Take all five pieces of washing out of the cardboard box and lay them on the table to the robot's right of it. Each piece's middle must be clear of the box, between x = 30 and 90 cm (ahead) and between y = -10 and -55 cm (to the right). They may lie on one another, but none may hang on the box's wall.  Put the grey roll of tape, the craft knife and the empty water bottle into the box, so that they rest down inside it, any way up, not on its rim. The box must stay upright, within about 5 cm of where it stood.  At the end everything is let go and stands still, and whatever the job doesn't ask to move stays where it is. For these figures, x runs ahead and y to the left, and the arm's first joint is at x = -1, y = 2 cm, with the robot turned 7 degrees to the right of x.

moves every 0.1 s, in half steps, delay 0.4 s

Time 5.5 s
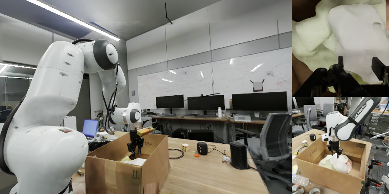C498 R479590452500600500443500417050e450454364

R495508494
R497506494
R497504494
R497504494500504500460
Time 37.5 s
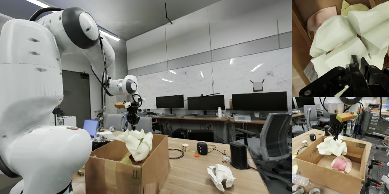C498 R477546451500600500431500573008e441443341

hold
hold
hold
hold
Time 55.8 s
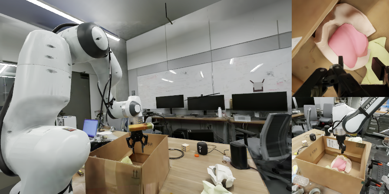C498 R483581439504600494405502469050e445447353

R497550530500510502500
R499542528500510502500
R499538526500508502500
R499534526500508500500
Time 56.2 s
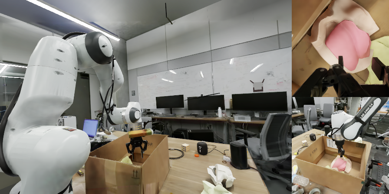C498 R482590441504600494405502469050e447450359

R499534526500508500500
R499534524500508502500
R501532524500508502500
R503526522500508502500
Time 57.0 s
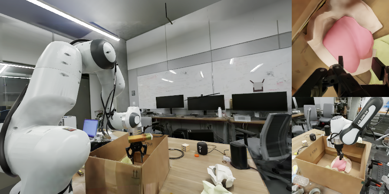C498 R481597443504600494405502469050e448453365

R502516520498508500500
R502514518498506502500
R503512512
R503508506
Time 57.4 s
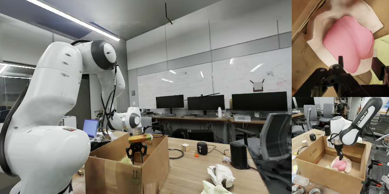C498 R481597443504600494405502469050e448454365

hold
R502496496
R501494494
R499492492
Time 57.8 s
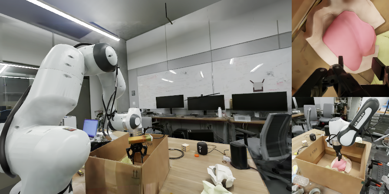C498 R481599445503600494404501472050e448455368

R497494492
R497494494
R498494496
R500494496
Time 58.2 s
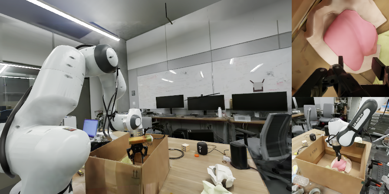C498 R482600446503600494404501472050e449456369

R500494496
R500494496
R500496496
R498500496
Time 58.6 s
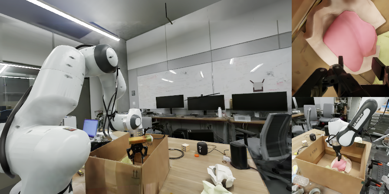C498 R481600446503600493404501472050e448456369

R498502496
R498502496
R498502496
hold
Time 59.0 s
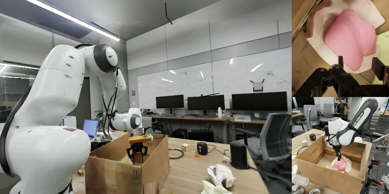C498 R482599446503600493404501472050e448456368

hold
hold
hold
hold
hold
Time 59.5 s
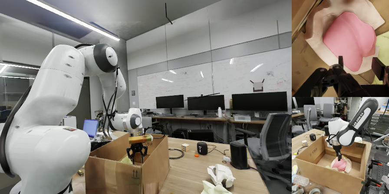C498 R481599445502600493404500472050e448456368

R498526500
R496548500
R496560502502498498500
R498568504
R501566508
R503558510
R503550510
R503542512
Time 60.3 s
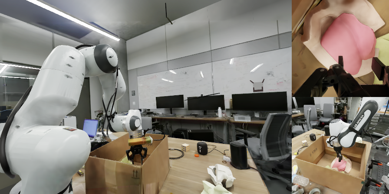C498 R481603444503600493404501472050e449456369

R506538513
R506536513
R506530513
R506528515
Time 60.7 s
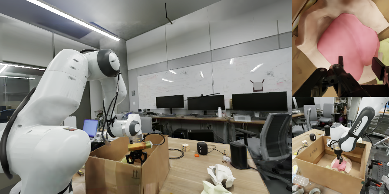C498 R480609443503600493404501471050e449459373

R506526515
R506524515
R506524515
R506522515
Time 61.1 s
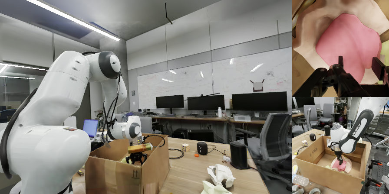C498 R480612443503600493404501471050e450460375

R506522515
R506520517502500502460
R506518517502500502460
R506518517502500502460
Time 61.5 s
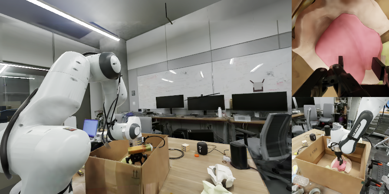C498 R480613442503600493404501471050e450461375

R506518517502500500461
R506516515500500500469
R505514511500500500478
R503508508500500500487
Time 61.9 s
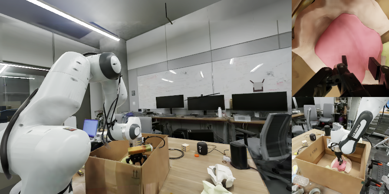C498 R480613443503600493404501471035e450461376

R502502504500500500492
R500498502500500500492
R500496500500500500492
R498496498
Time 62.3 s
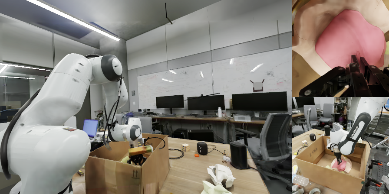C498 R481615444503600494404501471008e451463377

R498496498
R498496498
R500496498
R500496498
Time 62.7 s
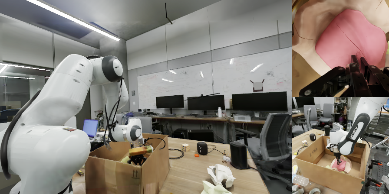C498 R481616445503600494404501471008e451464378

R500496498
R500496498
R500496498
R500496498
R500496496
R500496496
R500496496
R500496496
R498498496
R498498496
R498500496
R498500496
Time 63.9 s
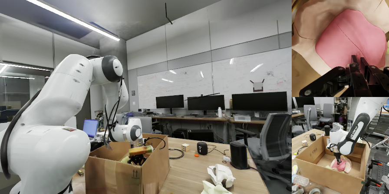C498 R481616445503600494404501471008e451464378

R498500496
R500500496
R500500496
hold
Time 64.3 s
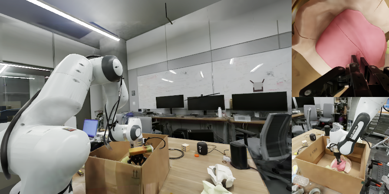C498 R481615445503600494404501471008e451463377

hold
hold
hold
hold
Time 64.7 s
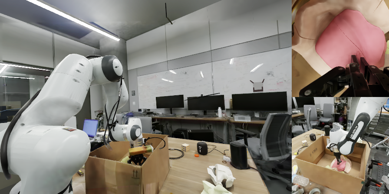C498 R481615445503600494404501471008e451463377

hold
hold
hold
hold
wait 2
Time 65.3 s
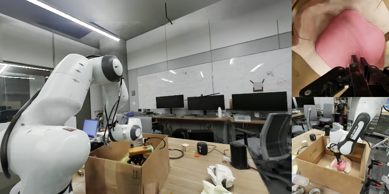C498 R481615444503600493404501471008e451463377

hold
R496454502
R493408505
R492364503502504500492
R492336499502508500492
R493326493502512498492
R495328489502514498492
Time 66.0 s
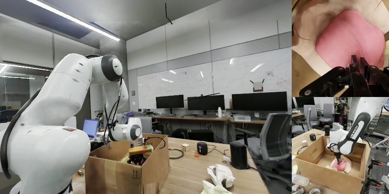C498 R481614445503600493404501471008e451462376

R496334486502516498492
R496340486502516498492
R499344488502516498492
R501344492502516498492
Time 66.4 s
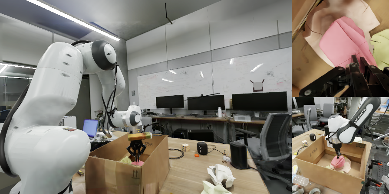C498 R480592446502600494403500474008e447453364

R502388500502512498492
R503434506500508498492
R503476510
R506500513
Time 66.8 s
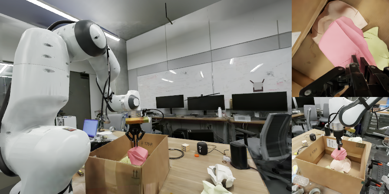C498 R480568443501600494402500480008e443446349

R506506515
R506504517
R506504517
R506502515
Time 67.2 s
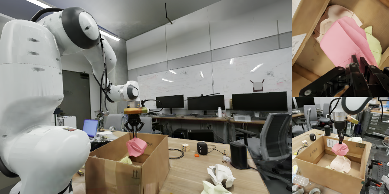C498 R479556441501600495401500483008e441443341

R505500511
R503498506
hold
hold
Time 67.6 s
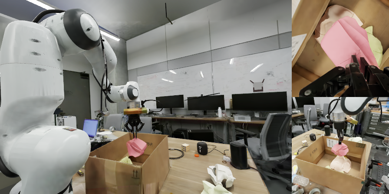C498 R480557442502600495401501484008e441444342

hold
hold
hold
hold
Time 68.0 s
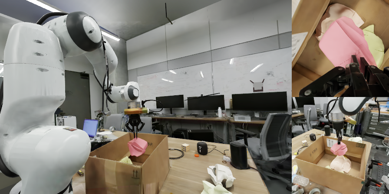C498 R480557444502600494401501485008e442444344

hold
hold
hold
hold
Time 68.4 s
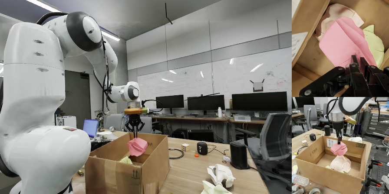C498 R480557444502600494401501485008e442444344

hold
hold
hold
hold
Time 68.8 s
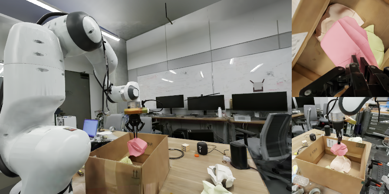C498 R480557444502600494401501485008e442444344

hold
hold
hold
hold
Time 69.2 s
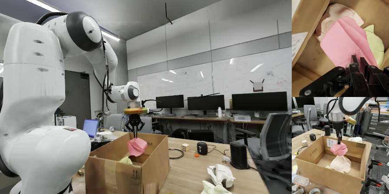C498 R480556444502600494401501485008e442444344

hold
hold
hold
hold
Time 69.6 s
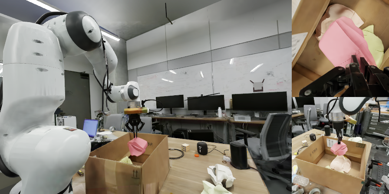C498 R480556444502600494401501485008e442444344

hold
hold
hold
hold
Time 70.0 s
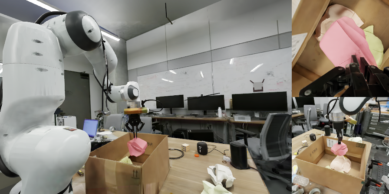C498 R480556443502600494401501485008e442444343

hold
hold
hold
hold
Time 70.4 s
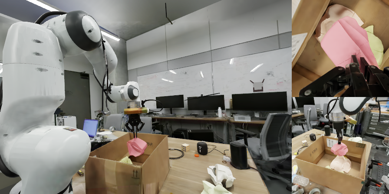C498 R480556443502600494401501485008e442444343

hold
hold
hold
hold
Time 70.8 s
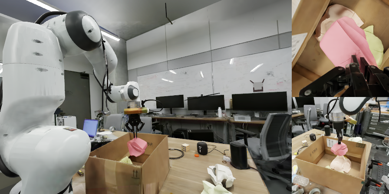C498 R480556443502600494401501485008e442444343

hold
hold
hold
hold
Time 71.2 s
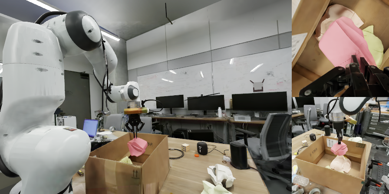C498 R480556443502600494401501485008e442444343

hold
hold
hold
hold
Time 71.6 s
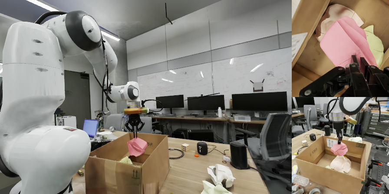C498 R480556443502600494401501485008e442444343

hold
hold
hold
hold
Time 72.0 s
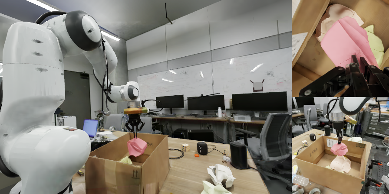C498 R480556443502600494401501485008e442444343

hold
R507456493500504500492
R513410486502508500492
R530372466502512500492
